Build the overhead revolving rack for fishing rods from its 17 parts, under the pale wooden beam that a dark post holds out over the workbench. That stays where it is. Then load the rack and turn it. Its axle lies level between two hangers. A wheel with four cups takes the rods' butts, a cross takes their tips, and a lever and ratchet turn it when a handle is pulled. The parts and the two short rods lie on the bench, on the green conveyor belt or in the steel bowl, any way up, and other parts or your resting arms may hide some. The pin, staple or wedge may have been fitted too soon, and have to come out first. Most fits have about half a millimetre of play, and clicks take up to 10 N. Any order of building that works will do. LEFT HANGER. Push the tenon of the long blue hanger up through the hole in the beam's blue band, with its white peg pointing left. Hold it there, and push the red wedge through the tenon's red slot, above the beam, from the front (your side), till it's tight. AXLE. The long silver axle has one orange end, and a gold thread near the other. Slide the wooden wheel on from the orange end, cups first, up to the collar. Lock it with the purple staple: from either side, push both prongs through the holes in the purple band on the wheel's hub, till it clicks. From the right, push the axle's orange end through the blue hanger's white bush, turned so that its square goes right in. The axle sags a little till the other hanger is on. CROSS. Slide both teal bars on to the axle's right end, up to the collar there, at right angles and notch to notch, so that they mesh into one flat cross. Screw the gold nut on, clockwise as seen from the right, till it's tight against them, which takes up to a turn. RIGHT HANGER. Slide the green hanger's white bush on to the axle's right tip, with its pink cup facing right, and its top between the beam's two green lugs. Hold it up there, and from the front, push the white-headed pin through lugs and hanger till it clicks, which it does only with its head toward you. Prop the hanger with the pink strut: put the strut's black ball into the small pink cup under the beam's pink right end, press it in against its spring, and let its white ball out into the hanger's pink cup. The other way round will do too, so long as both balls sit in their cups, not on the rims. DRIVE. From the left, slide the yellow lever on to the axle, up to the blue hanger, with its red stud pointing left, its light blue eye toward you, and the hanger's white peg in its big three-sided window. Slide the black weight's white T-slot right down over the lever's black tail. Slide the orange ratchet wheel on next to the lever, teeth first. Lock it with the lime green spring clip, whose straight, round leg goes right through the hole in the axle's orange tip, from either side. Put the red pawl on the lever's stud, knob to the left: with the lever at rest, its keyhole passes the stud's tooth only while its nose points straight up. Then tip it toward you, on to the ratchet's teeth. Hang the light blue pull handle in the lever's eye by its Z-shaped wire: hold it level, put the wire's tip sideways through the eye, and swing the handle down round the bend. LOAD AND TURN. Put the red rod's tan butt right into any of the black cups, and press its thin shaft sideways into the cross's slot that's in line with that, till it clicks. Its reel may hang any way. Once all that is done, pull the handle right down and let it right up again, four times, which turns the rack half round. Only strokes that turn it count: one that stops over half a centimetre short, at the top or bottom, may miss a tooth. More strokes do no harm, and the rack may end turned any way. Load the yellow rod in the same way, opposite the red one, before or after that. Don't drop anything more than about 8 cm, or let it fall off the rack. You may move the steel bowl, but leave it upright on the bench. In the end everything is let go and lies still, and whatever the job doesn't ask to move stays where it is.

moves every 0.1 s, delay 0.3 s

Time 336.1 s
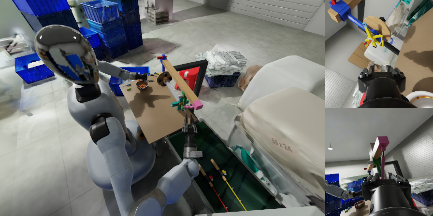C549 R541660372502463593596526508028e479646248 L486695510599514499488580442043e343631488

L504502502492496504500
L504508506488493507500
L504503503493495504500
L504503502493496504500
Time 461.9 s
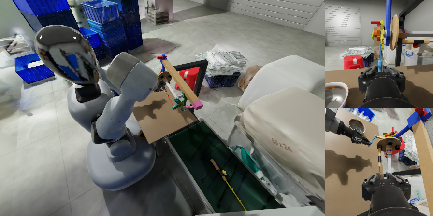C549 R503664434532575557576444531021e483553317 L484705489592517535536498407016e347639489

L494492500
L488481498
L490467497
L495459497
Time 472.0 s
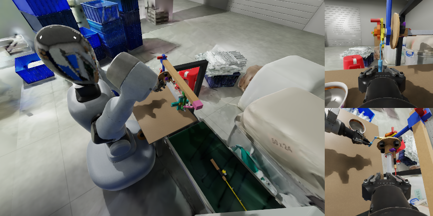C549 R503664434532575557576444531021e483553317 L485705490592517535536498407016e347640489

L491468496
L495461496
L502462498
L507468500
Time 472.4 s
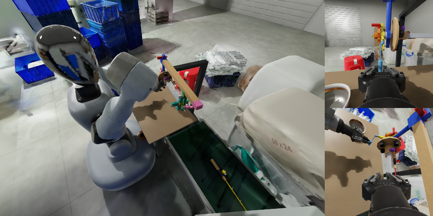C549 R503664434532575557576444531021e483553317 L483701489592517535536498407016e346635489

L508478501
L506485501
L503494500
L501498500
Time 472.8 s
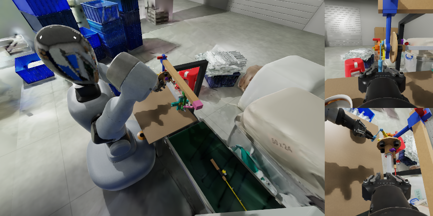C549 R503664434532575557576444531021e483553317 L483687489592518535536498407016e344624488

hold
hold
hold
hold
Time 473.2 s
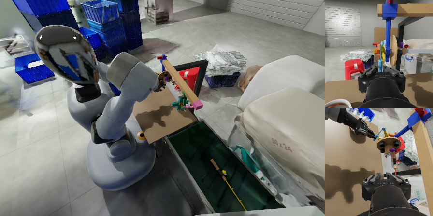C549 R503664434532575557576444531021e483553317 L484685489592517535536498407016e344623488

L500500500500500500519
L500500500500500500519
L500500500500500500516
L500500500500500500505
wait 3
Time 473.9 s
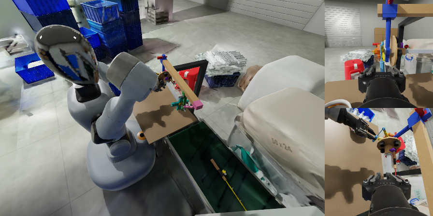C549 R503664434532575557576444531021e483553317 L484685489592517535536498407033e344623488

L496499499
L492499497
L489500495
L489501495
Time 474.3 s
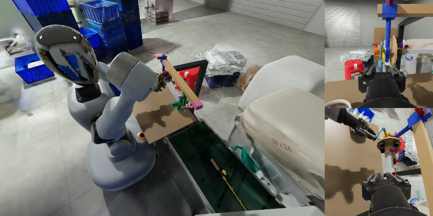C549 R503664434532575557576444531021e483553317 L484684489592517535536498407033e344622488

L489501496
L490501496
L490501496
L491500496
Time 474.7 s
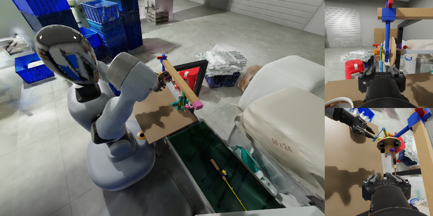C549 R503664434532575557576444531021e483553317 L481683488592517535536498407033e343618487

L492501497
L493501497
L493501498
L494501498
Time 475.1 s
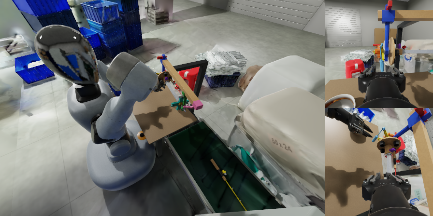C549 R503664434532575557576444531021e483553317 L477683487592517535536498407033e343613486

L495501498
L495501498e495499497
L494500498e494499496
L495500498
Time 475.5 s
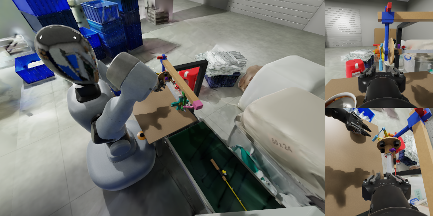C549 R503664434532575557576444531021e483553317 L475682486592517535536498407033e343611485

L495500498
L495500498
L494500499
L494500498
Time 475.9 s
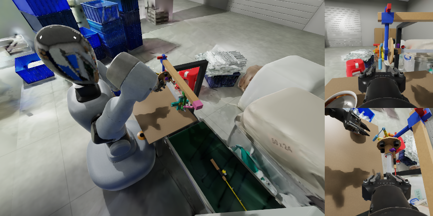C549 R503664434532575557576444531021e483553317 L473682485592517535536498407033e342610484

L495501498
L496501498
L498501500e495502497
Le495503498
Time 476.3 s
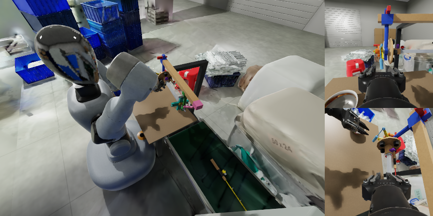C549 R503664434532575557576444531021e483553317 L472682484592517535535498407033e341608484

hold
hold
hold
hold
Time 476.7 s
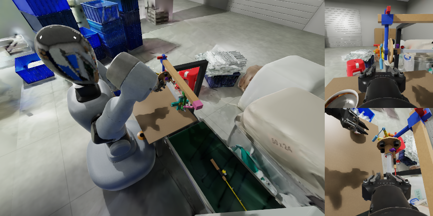C549 R503664434532575557576444531021e483553317 L471682484592517535536499407033e340608483

hold
hold
hold
hold
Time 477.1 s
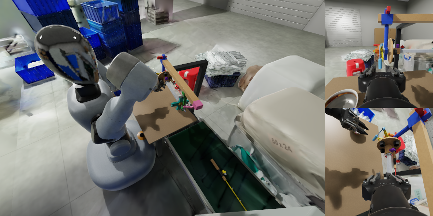C549 R503664434532575557576444531021e483553317 L471682484592517535536498407033e340608483

hold
hold
hold
hold
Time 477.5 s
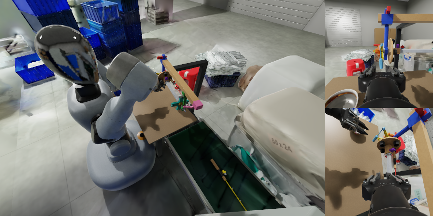C549 R503664434532575557576444531021e483553317 L471682484592517535536498407033e340608483

hold
hold
hold
hold
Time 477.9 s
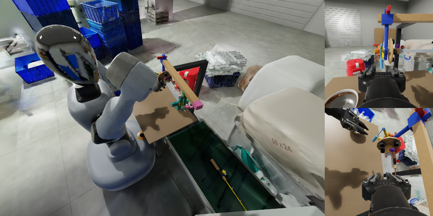C549 R503664434532575557576444531021e483553317 L471682484592517535536498407033e340608483

hold
hold
hold
hold
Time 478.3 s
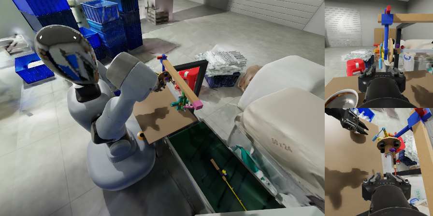C549 R503664434532575557576444531021e483553317 L471682484592517535536498407033e340608483

hold
hold
hold
hold
hold
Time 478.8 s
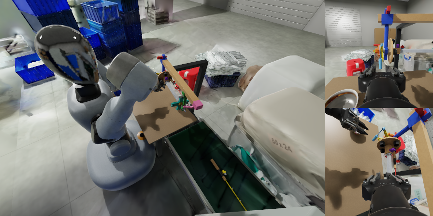C549 R503664434532575557576444531021e483553317 L471682484592517535536498407033e340608483

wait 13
R500476515506501501500e503502492
R500420542519502503500e508508474
R502368556530504504500e512514459
R502377541527503504500e509513464
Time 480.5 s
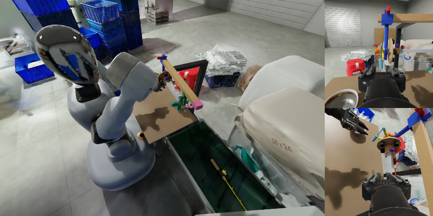C549 R503663434532575558577444531021e483554315 L471682484592517535536498407033e340608483

R500436517514501502500e504507482
R501483503504500501500
hold
hold
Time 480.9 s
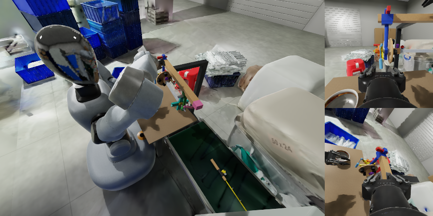C549 R503624450531555577580441510021e486558305 L471682484592517535536498407033e340608483

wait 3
R508499501501501500500e500500500
R529499501502503500500e502501500
R560501497502505499500e504503499
R589506489502507498500e506505498
R611513477501509497500e508507497
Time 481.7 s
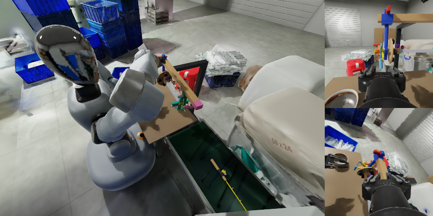C549 R505621451531553579581441508021e487558304 L471682484592517535536498407033e340608483

R622522460498510496500e509508497
R624531443494510495500e509508496
R617538429491508494500e509508497
R602542421488507494500e508508497
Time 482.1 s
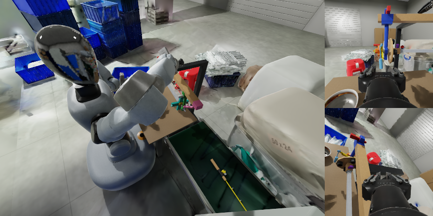C549 R534622448537550578579438502021e489560303 L471682484592517535536498407033e340608483

R583541420487506495500e507507497
R560533432489504497500e505505498
R536521455493503499500e503503499
R516508480497502499500e501501500
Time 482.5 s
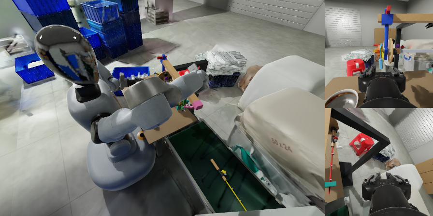C549 R582638420549556567572431504021e493563302 L471682484592517535536498407033e340608483

R505501495
hold
hold
hold
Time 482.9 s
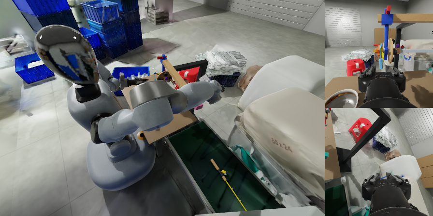C549 R594646405552560560571430508021e494564301 L471682484592517535536498407033e340608483

R505508490498500501500e502501500
R516530463492500503500e505505499
R528559423484502507500e510510498
R532583381477503511500e514515497
R524593348471503514500e516518497
R513558397482504509500e510511498
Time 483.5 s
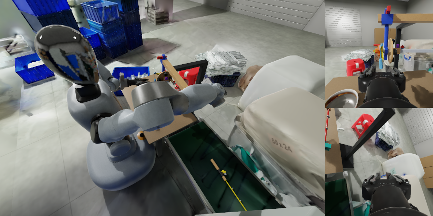C549 R598653395550566556573433515021e495566301 L471682484592517535536498407033e340608483

R501551388480504510500e510512498
R484555354472501516500e512514498
R489540387480503512500e509512497
R483526399482503511500e508511498
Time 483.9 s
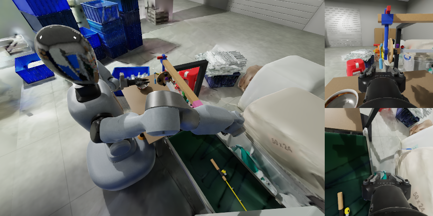C549 R604683348539587530582453531021e500571300 L471682484592517535536498407033e340608483

R475518397480501513500e507510500
R478514409483503510500e506509498
R491505462493502504500e503504499
R499500493
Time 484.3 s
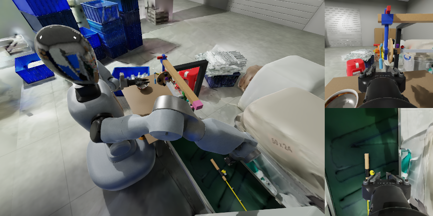C549 R597698301521598500589481541021e503575299 L471682484592517535536498407033e340608483

hold
hold
hold
R500508501
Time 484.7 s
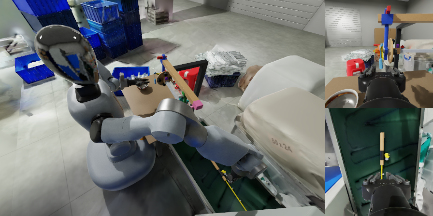C549 R593701284515598489591491541021e505578299 L471682484592517535536498407033e340608483

R501516500
R501520499
R500521498
R500515498
R500509499
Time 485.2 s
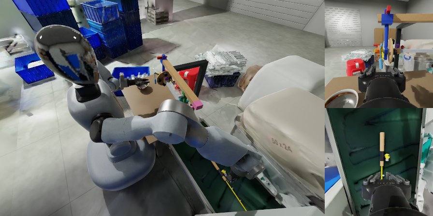C549 R593704285515598490591491541021e506579299 L471682484592517535536498407033e340608483

R502506499
R502506499
R501506499
R501506499
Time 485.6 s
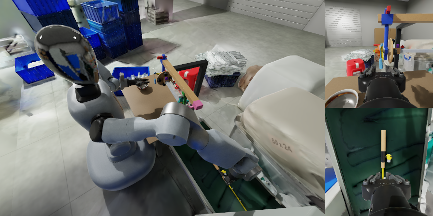C549 R593710284514598490591491541021e508582299 L471682484592517535536498407033e340608483

R501504499
R501502499
R501500500500500499479
R501500500500500499479
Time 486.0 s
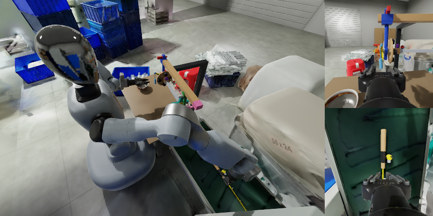C549 R593712284514598490591491541021e509583299 L471682484592517535536498407033e340608483

R499500500500500500488
hold
hold
hold
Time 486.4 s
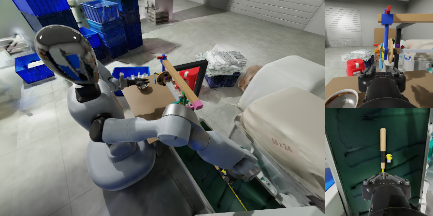C549 R593712284515598490591491541005e509583299 L471682484592517535536498407033e340608483

R497495505
R495490511
R491491522
R488495532
R487499532
R487499533
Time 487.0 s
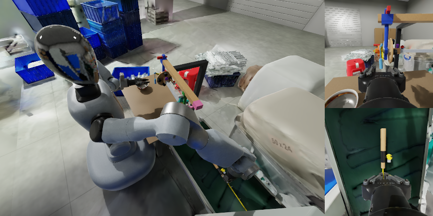C549 R592710286515598489591491540005e508581300 L471682484592517535536498407033e340608483

R486499534
R487498532
R487498532
R486499534
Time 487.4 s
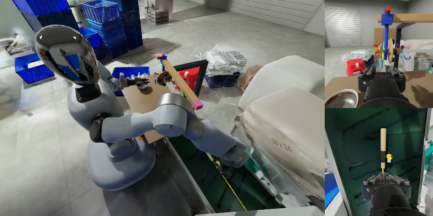C549 R586710298515598489591491540005e506576304 L471682484592517535536498407033e340608483

R487499532
R488499529
R489499525
R491499524
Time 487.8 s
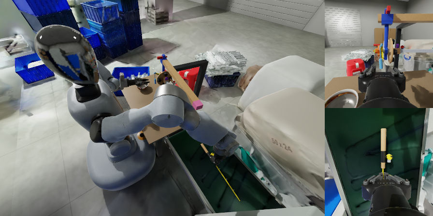C549 R581709310515598489591491540005e504573309 L471682484592517535536498407033e340608483

R493499519
R495499515
R496501512
R497504509
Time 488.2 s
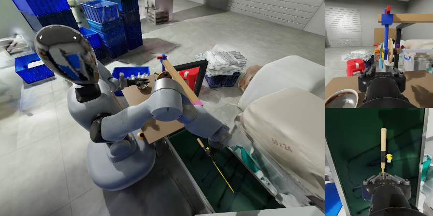C549 R577709319515598489591491540005e503570313 L471682484592517535536498407033e340608483

R498503506
R498504505
R498504506
R498505506
